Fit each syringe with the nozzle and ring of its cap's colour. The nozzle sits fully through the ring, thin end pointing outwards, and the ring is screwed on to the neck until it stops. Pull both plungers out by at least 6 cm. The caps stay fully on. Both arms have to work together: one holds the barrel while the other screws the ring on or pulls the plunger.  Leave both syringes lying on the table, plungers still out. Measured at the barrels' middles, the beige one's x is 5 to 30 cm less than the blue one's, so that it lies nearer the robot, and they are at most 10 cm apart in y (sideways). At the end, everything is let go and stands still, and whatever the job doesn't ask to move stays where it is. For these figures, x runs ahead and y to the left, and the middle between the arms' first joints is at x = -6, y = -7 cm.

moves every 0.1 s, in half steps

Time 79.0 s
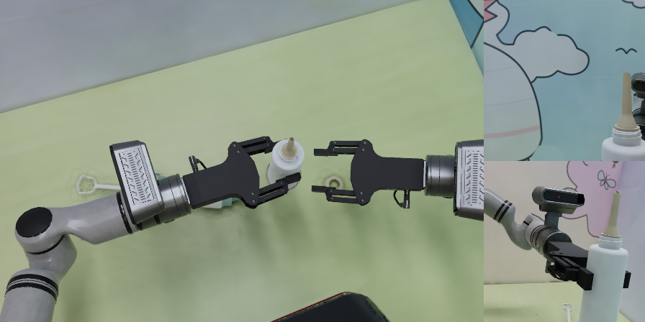C575 R525707300402520507504483598045e612671244 L516695300595502532532500405042e439668227

R503522503523468485500
R503522503523468485500
R503520503523468485500
R502522501523468485500
R504522501523468485500
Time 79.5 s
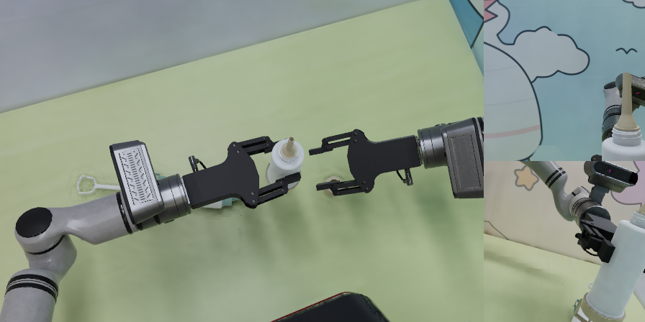C575 R526713302407533487475464590045e611668263 L516695300595502532532500405042e439668227

R504522501523468485500
R506522502523468485500
R506522502523468485500
R506522502521468485500
R505522504521468485500
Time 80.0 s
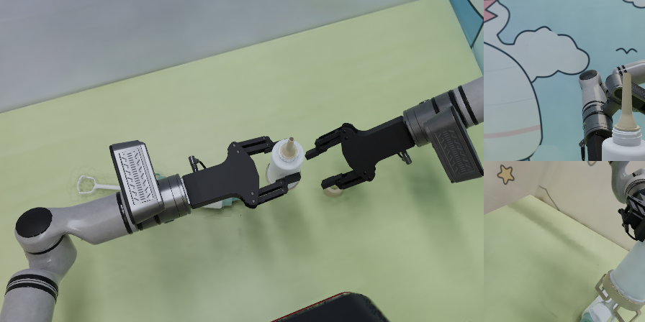C575 R527719303418549472448452571045e606662277 L516695300595502532532500405042e439668227

R505522504523468485500
R507522503523470485500
R507524503522470483500
R509524506524470484500
R505522509523470485500e470490527
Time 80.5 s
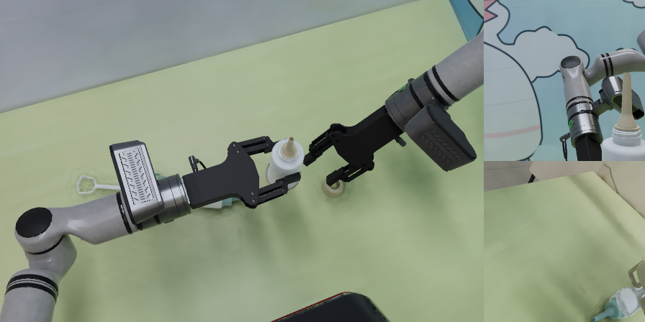C575 R528725305434566465426449543045e600658286 L516695300595502532532500405042e439668227

R507524509523470485500e469492524
R503524503521468485500
R506524502521468485500
R504522506523468485500
R505524510525470486500
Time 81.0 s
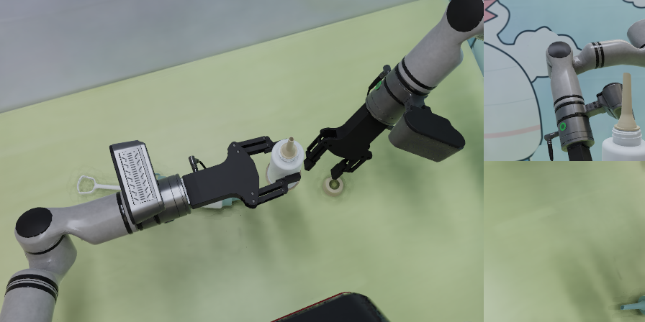C575 R530731307454581464412455511045e594655291 L516695300595502532532500405042e439668227

R502524512525470486500
R503524510525470486500
R502522512525470486500
R504524512523470485500
R502522512523470485500
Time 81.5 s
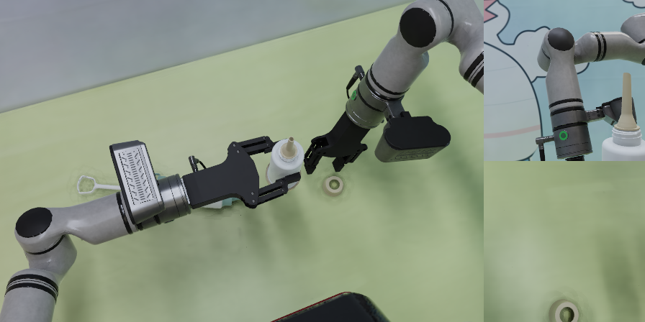C575 R532737309474593473408468479045e589653294 L516695300595502532532500405042e439668227

R501518509525470486500
R502516507524470488500
R502516507524470488500
R501514509523472485500
R499512508523470485500e477510499
